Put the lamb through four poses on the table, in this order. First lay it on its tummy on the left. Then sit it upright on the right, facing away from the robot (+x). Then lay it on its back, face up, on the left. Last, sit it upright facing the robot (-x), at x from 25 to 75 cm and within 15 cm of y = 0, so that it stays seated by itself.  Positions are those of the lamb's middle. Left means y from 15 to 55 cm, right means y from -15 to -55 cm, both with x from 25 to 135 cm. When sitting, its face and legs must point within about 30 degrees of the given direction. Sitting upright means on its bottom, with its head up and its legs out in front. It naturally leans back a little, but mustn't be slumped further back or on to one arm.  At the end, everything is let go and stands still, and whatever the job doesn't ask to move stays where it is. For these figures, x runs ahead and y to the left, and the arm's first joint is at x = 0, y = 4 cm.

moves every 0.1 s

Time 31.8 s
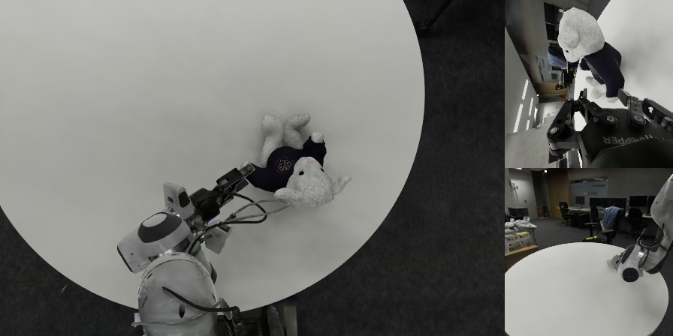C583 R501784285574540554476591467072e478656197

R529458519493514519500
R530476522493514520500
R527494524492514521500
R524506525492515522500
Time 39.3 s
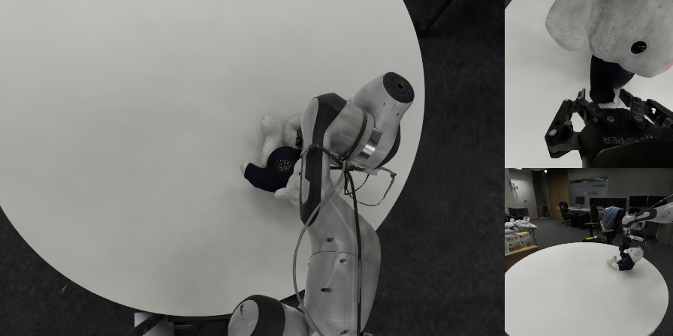C583 R537795298466592483407470521078e515699204

R500505502
R501504502
R501502502
R501500502
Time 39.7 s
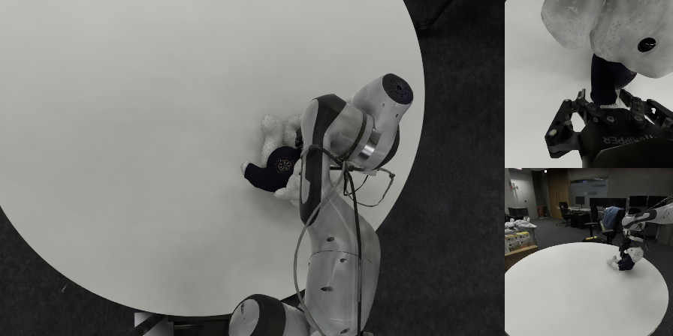C583 R537796298466592483407469521078e515700204

R501499503
R501498502
hold
hold
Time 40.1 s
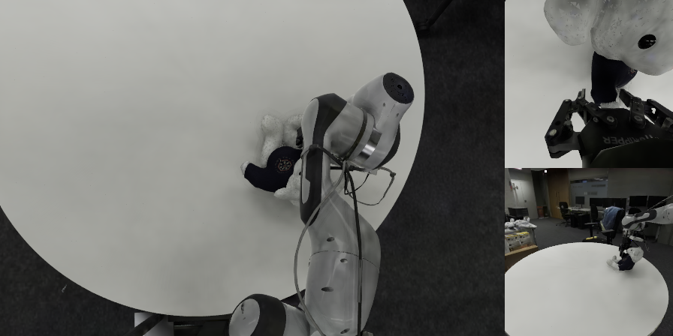C583 R537796299466593483407470520078e515700204

hold
hold
hold
hold
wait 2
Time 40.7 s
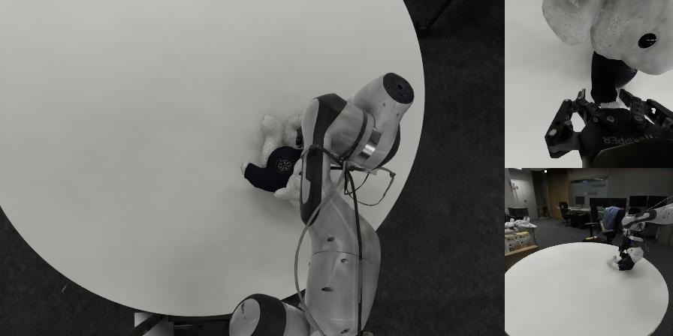C583 R537796299466593484407470521078e515701204

R499499499499500501460
R499499499499500500460
R500500500500500500460
R500501501500500500460
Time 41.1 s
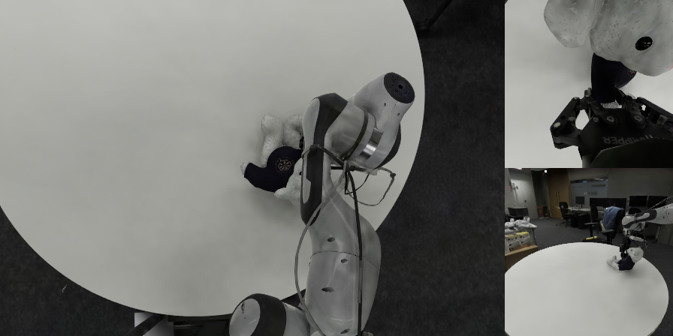C583 R537796299466592483407469521051e515701205

R499501501500500500460
R499501501500500500460
R499501501500500500460
R499500501500500500460
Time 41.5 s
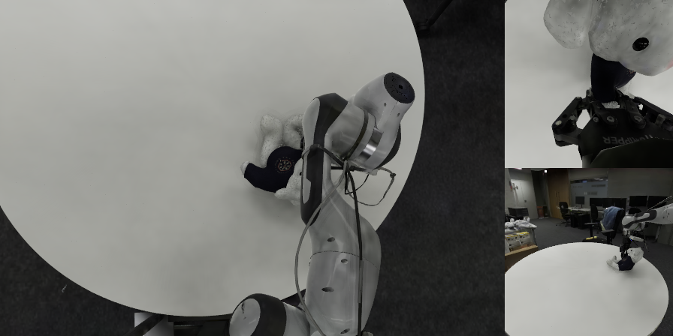C583 R537796299466592483407469521047e515701205

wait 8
R490482499502497502490
R478463498504494504490
R464461496506490506490
R456464490508487508490
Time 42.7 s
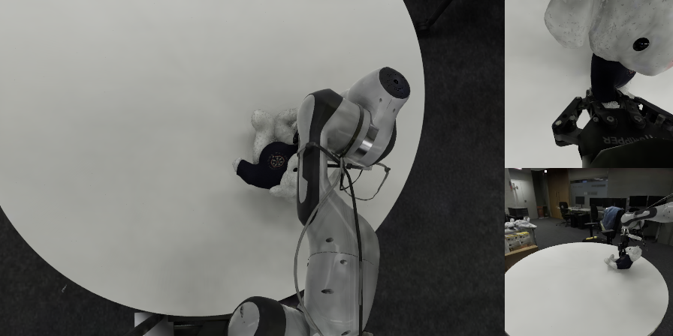C583 R532792301464592484408466518047e514699204

R452473485509485509490
R451483482510485509490
R450489481510484509490
R450491480510485509490e503460477
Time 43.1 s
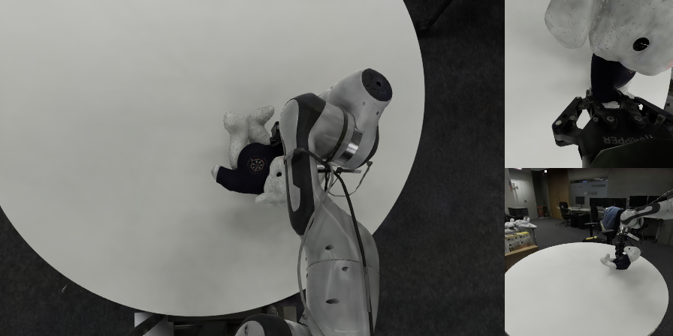C583 R516787301456589487410456501047e516690200

R450490481511485509490e501462479
R451489482511485508490
R452488482511485507490
R452488482511485508490
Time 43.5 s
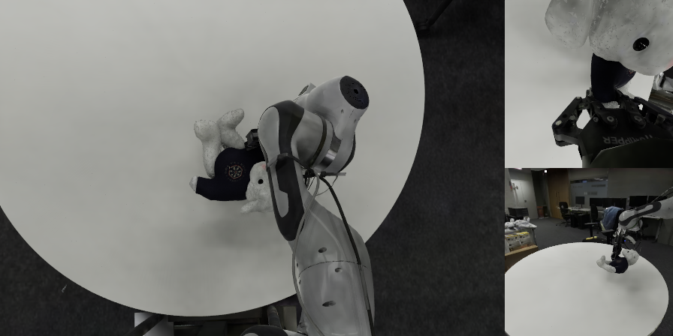C583 R503786300450586488415449486047e516686198

R452488482511485508490
R453489482511485508490
R453489483512486508490
R453489484512486508490
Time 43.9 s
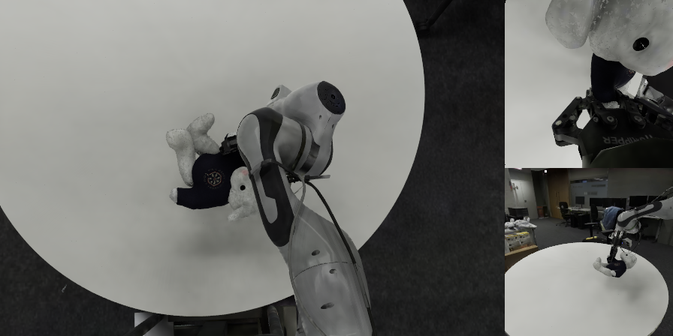C583 R487785298444582488423444470047e517683196

R454489485512486508490
R454489485512486508490e497481490
R453489486512486509490e497483492
R454490487512486509490
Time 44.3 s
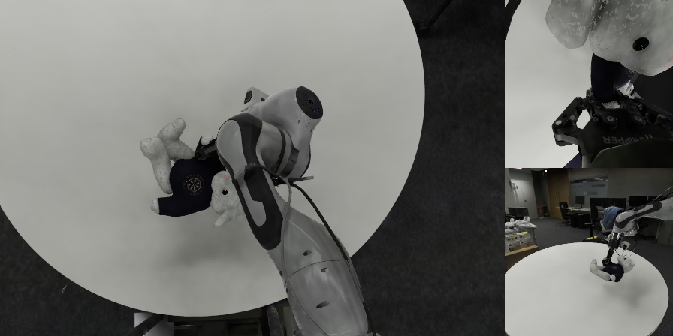C583 R471783296438577487435440453047e517682195

R454491487512486508490
R453491489512486508490
R452492490512487508490
R451493492512487509490
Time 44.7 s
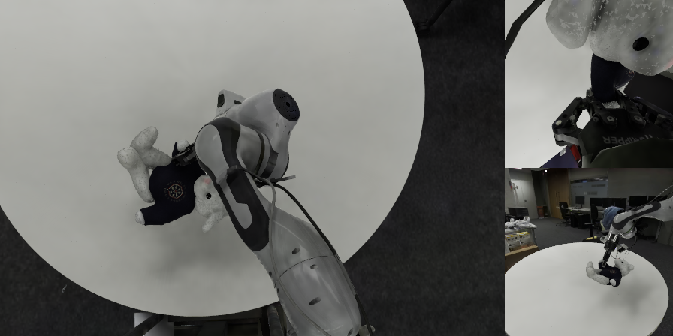C583 R457782293434574485447440440047e516682196

R450494493513487510490
R450494494513487511490
R449495494513487511490e496504506
R449495494512487511490e494505508
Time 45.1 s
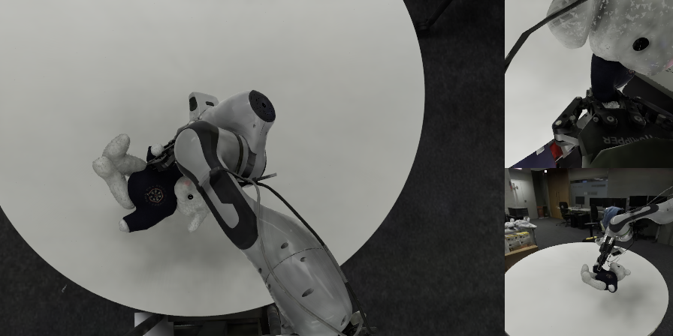C583 R444781292430569483460442429047e516685197

R449495495512487511490
R449494495512486510490
R449494496513487511490
R450494496513487511490
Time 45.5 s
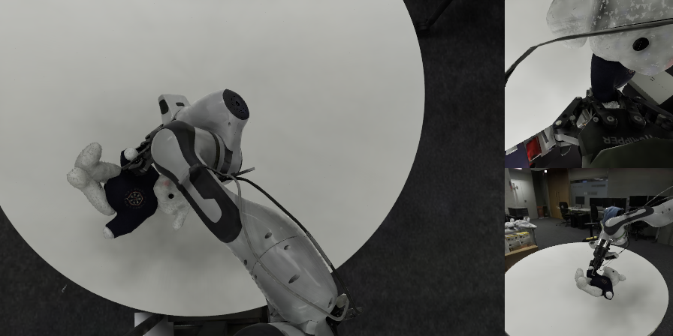C583 R427781290426564478478446419047e513689202

R451495497513487511490
R451497497512487511490
R455498499512488510490
R467498501510491508490
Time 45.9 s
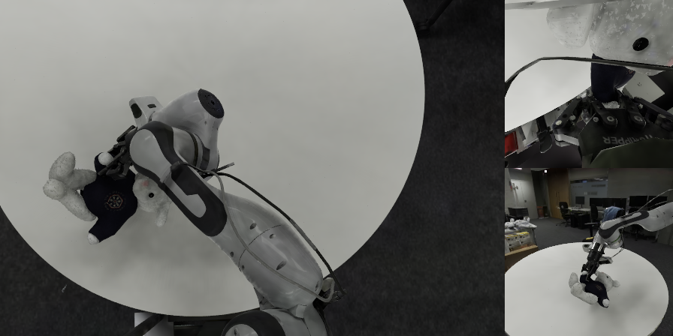C583 R414781288424559474492451413047e510693206

R473501503510493507490e491509509
R479504503509494506490e492508508
R482505503509494505490
R484506503507495504490
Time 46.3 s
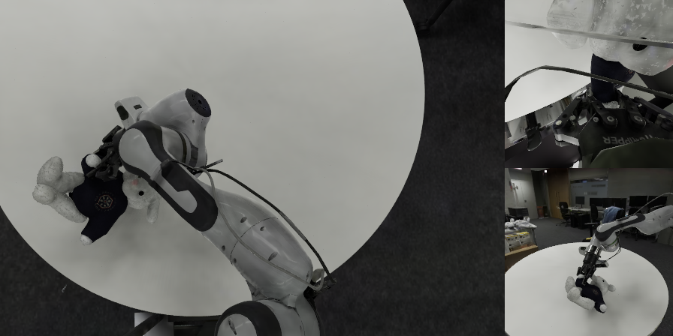C583 R405782287422556471501456410047e508697209

R486506503507496504490
R489505503506496503490
R491504503506497502490
R492504503506497502490
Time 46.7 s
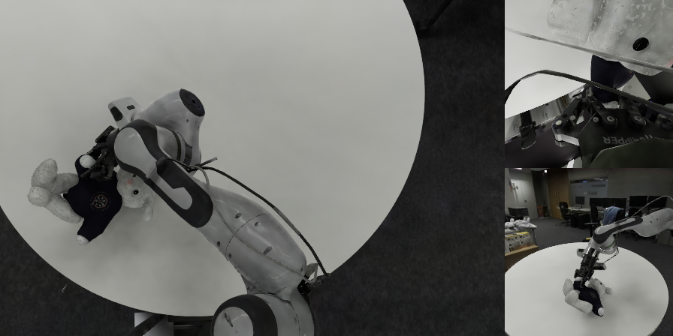C583 R401784287421554470505458410047e506700211

R492504503506497502490
R493504503506497501490
R495503503506497501490
R498502503505498500490
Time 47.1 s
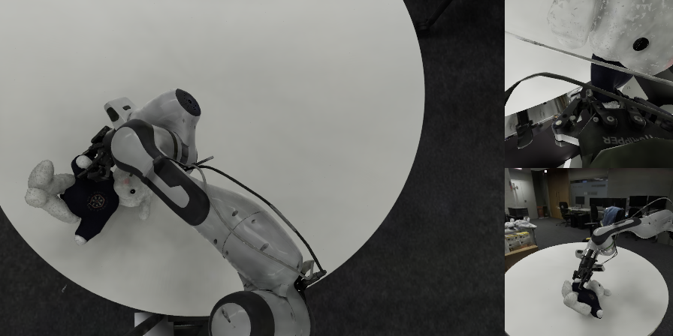C583 R399785287421553469508459409047e505702212

R500501503505499500490
R502501502505499500490
R502500502505499500490
R502500502505499500490
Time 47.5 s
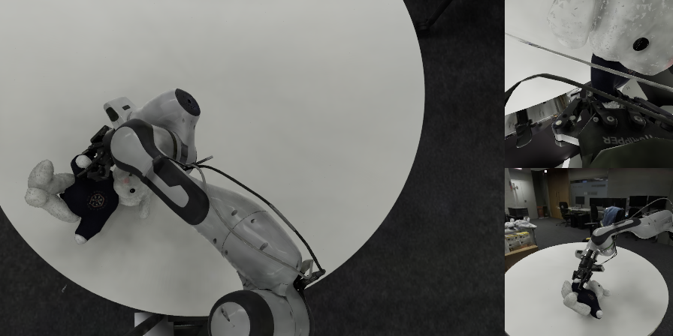C583 R399785288421553470508461409047e505702212

R502500501504499499490
hold
R502500499
R502499498
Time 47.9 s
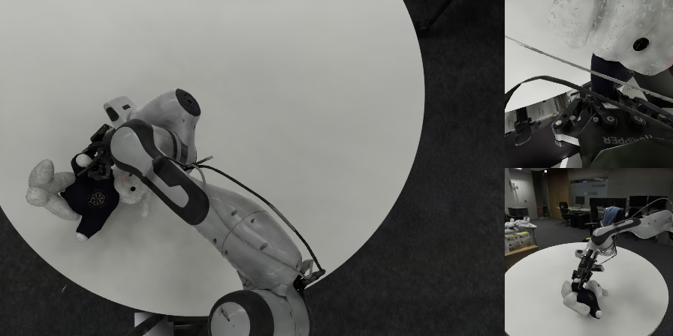C583 R399785289421553471509463408047e505702212

R501499498
R501499497
R502499497
R502500498
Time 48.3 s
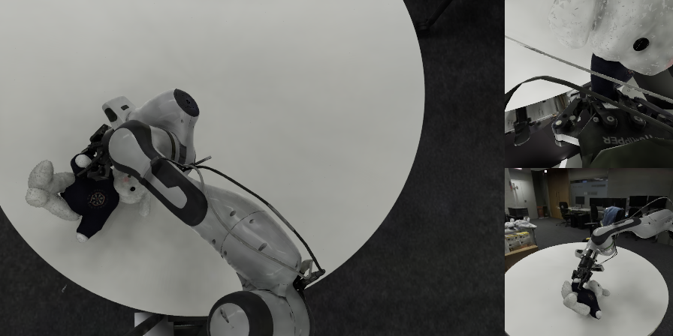C583 R398785288421554471509464407047e504701212

R502500498
hold
hold
hold
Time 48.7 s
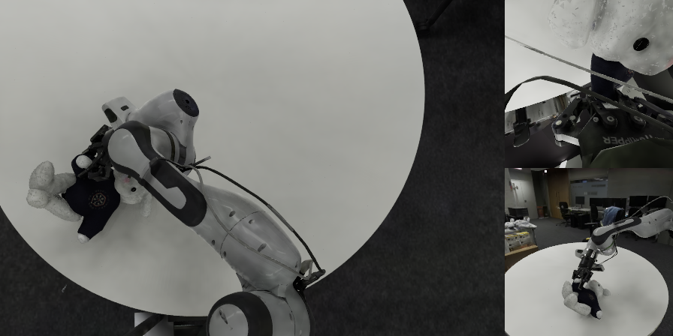C583 R399785288422555471509464407047e504700212

hold
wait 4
R499499501499500501532
R499499501499500501532
R499499501499500501532
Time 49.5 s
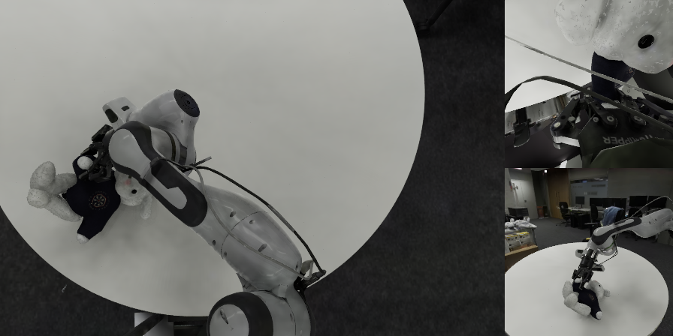C583 R399785288422555471509464407059e505700212

R499499501499500501524
R499499501499500501514
hold
hold
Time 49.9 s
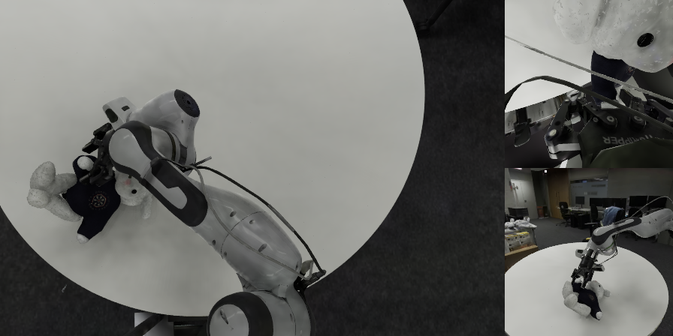C583 R399785288422555471509463407079e505700212

hold
hold
hold
hold
hold
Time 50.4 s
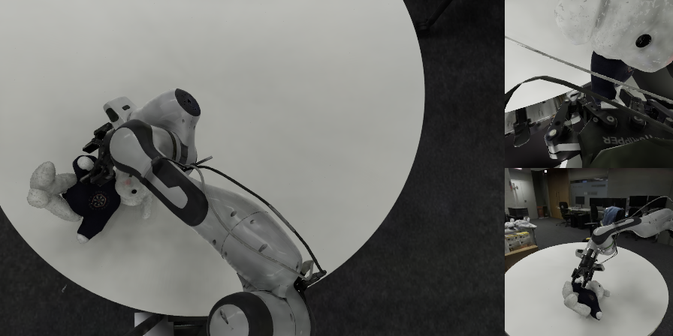C583 R399785288422555470509463408079e505700212

R498501500
R498501500
R498501501
hold
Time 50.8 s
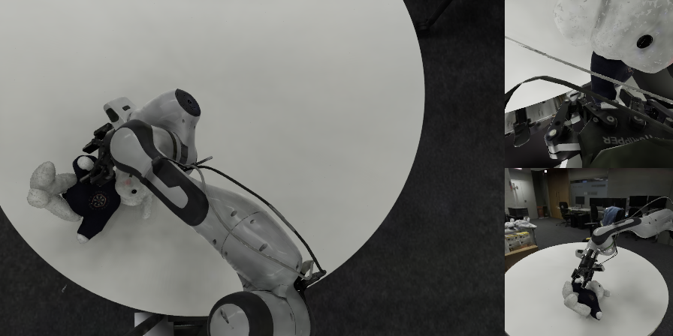C583 R399785288421554470509463408079e505701212

hold
hold
hold
hold
hold
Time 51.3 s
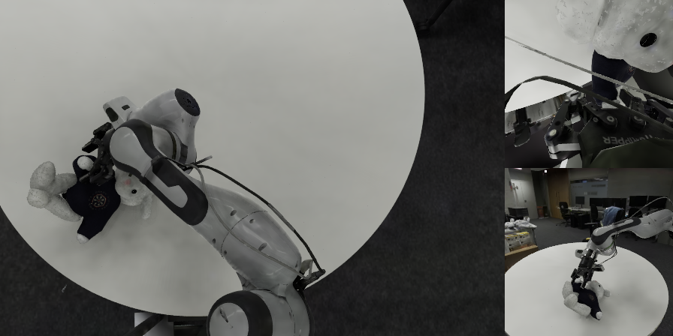C583 R399785288421554470509463408079e504701212

R500500499500500500460
R500500499500500500460
R500500499500500500460
R500500499500500500460
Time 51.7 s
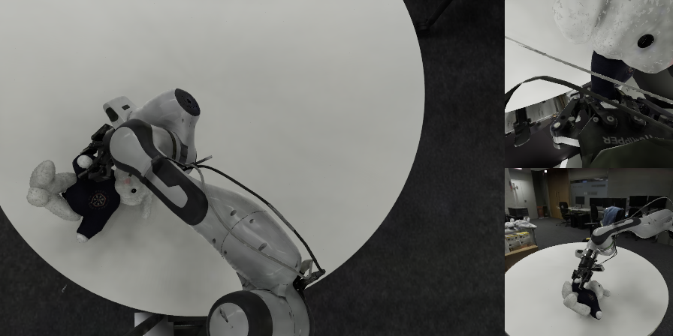C583 R399785288421554470509463408051e504701212

R500500499500500500460
R500500499500500500460
R501500500500500500460
R501500500500500500460
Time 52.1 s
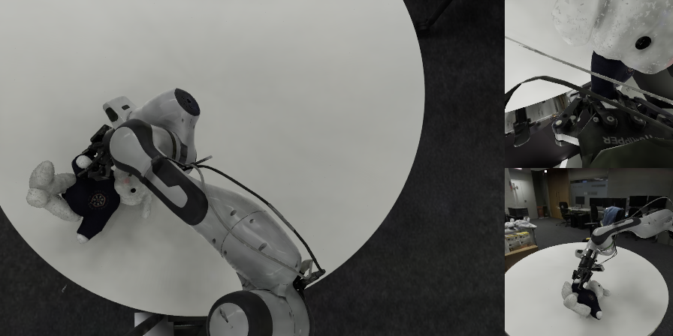C583 R399785288421554470509463408046e504701212

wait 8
R507485497503495496490
R513469494506490493490
R520467492509484489490
R526469491512481486490
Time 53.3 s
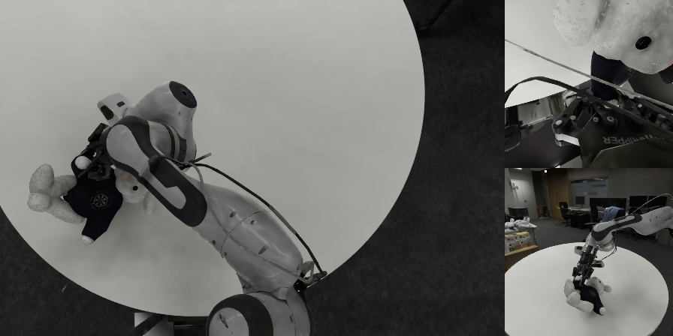C583 R400780287424556467515465408046e504699211

R529478490513479484490
R529485489514478484490
R528491490514478484490
R527493491514478485490
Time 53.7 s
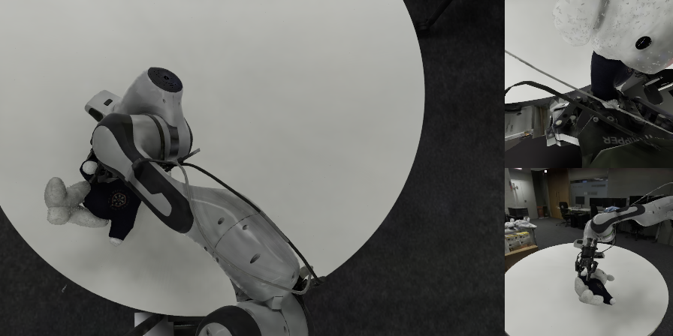C583 R409775283442571460530473409046e502689210

R526495492514478485490
R527495492514477485490
R527496492514477485490e479461491
R528497491514477484490e479460489
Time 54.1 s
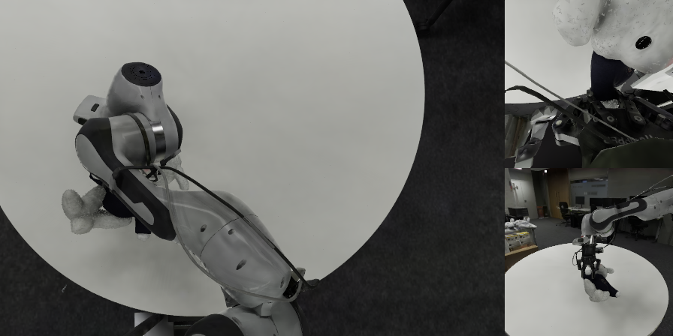C583 R415774281459581459546479414046e498683209

R529499490514477484490
R531501489515477483490
R532503489514477483490
R533504489514477483490
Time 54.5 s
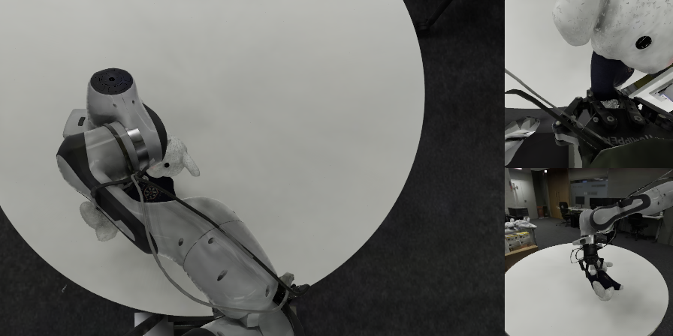C583 R422775279479590462560482422046e495676207

R533505490514477484490
R533505490514477484490
R532506491515477485490
R532507492515477485490
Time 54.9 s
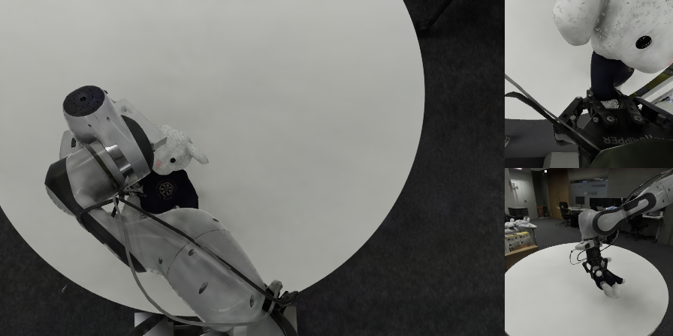C583 R429778276499595470573480434046e493669204

R532507492515476485490
R532507491515476486490e481460473
R532506491515476486490e480460471
R532505491515477486490
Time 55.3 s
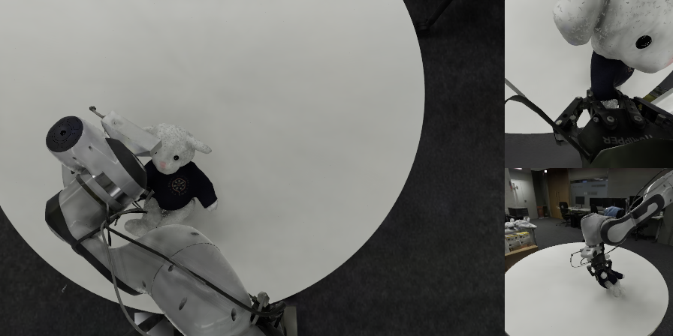C583 R436782273516597483583477448046e490663199

R533505491515477485490
R532506491515476485490
R526510493512480488490
R519511494509485492490
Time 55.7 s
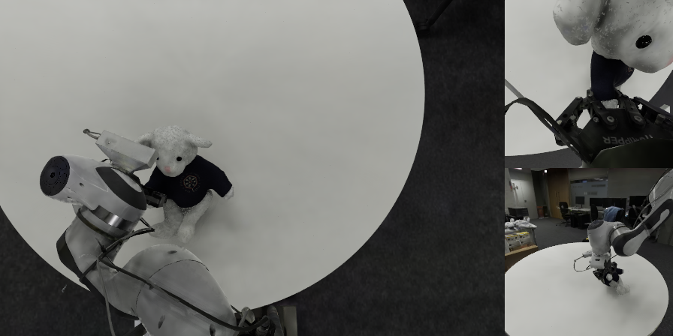C583 R444787271531595498588471463046e487658195

R512511497507490495490
R507509500506493497490
R504507502506495497490
R501505503505496498490
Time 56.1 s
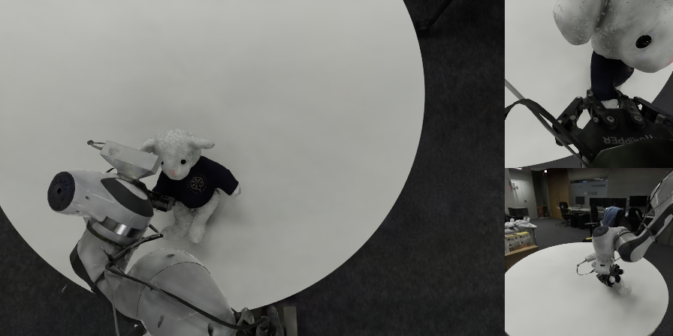C583 R448790269534594502589469467046e487657195

R499505503505496498490
R498505503505496499490
R498506503505496499490
R497505502505497499490
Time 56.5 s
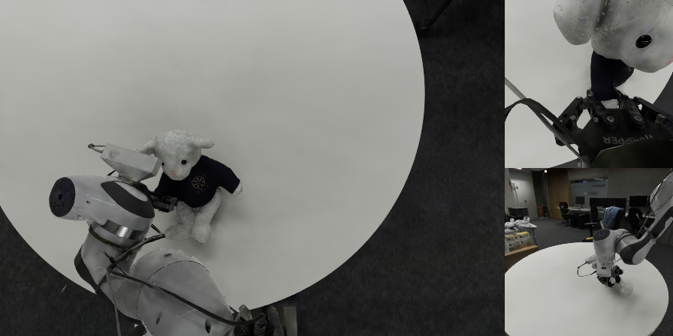C583 R449793269536593505589467469046e487657195

R496503502504498500490
R495501503503498500490
R494499503503498501490
R495499503503498501490
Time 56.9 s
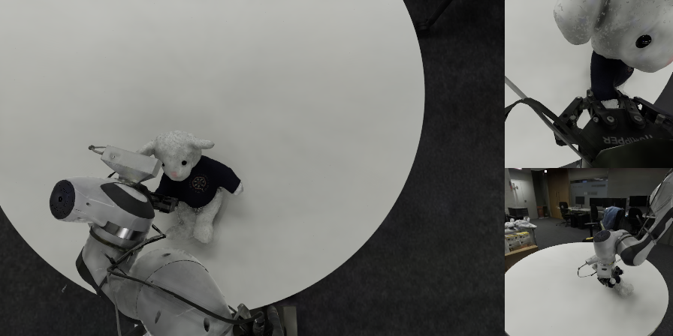C583 R449794269536593506589467470045e486658196

R495499503503499501490
R496499502
R498498501
R499498500
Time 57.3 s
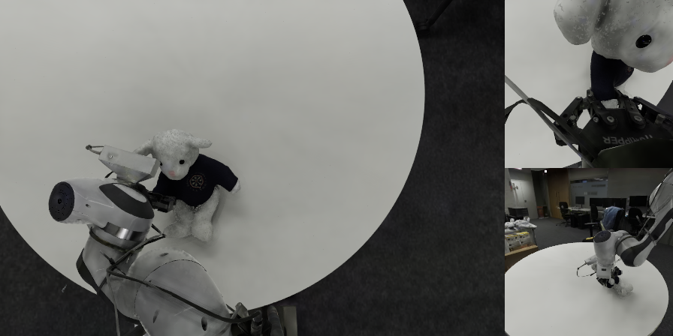C583 R448794270535593508590469470045e486658196

R501497500
R502498500
R502498500
R502499500
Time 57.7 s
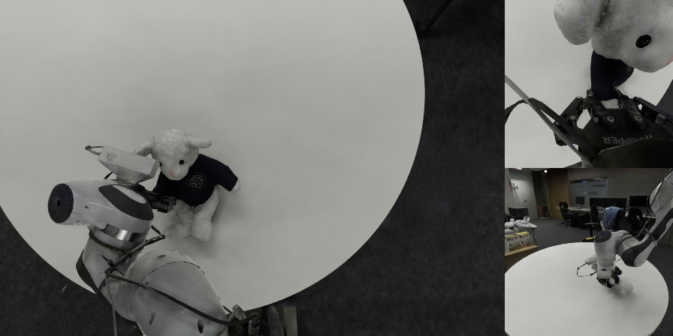C583 R448793270536593509590468470045e485657195

hold
hold
hold
hold
R499500500500500500540
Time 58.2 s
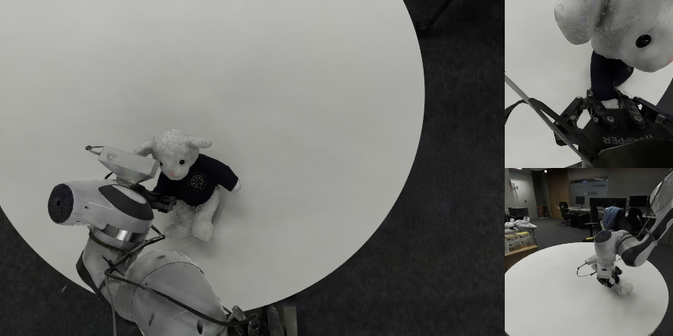C583 R448793270536593509590468470045e485657195

R499500500500500500540
R499500500500500500540
R499500500500500500534
R499500500500500500525
